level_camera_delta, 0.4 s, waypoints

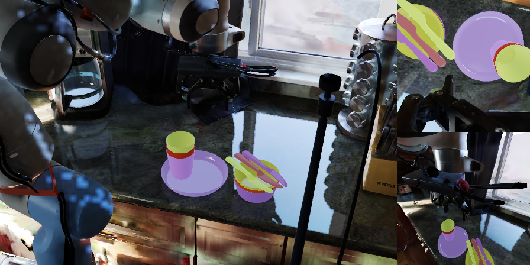R 22 653 1004, 0 100 0, -100 0 10, 88. Camera 889, 0 59 81, 100 0 0

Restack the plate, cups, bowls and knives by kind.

done
